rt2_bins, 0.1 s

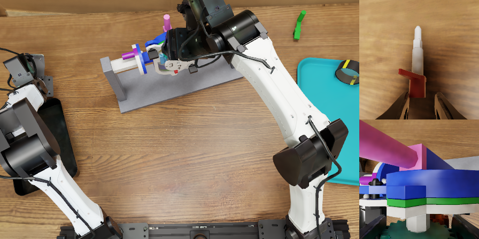R 438 59 265, 33 54 -77, 26 -84 -47, 59. L 478 528 19, 49 40 -77, 15 -91 -37, 25. Camera 30 42 908, 33 2 -94, -2 -100 -2

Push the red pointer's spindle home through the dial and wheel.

0 128 128 128 128 128 128 128 128 128 128 128 128 128 190
